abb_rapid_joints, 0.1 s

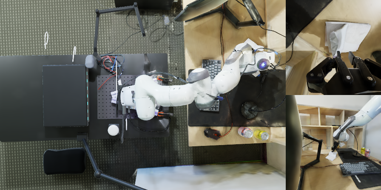R joints 2 51 20 -84 -1 153 -36, 759 279 102, 27 32 -91, -74 67 1, 29. Camera -62 15 1981, 3 0 -100, 100 -3 3
MoveAbsJ [2.3,50.9,19.7,-83.8,-1.2,153.5,-36.4], vmax, fine, tool0;
g_MoveTo 29.4;

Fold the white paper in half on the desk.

MoveAbsJ [2.5,50.9,19.5,-83.3,-1.3,153.6,-36.3], vmax, fine, tool0;
g_MoveTo 40.0;
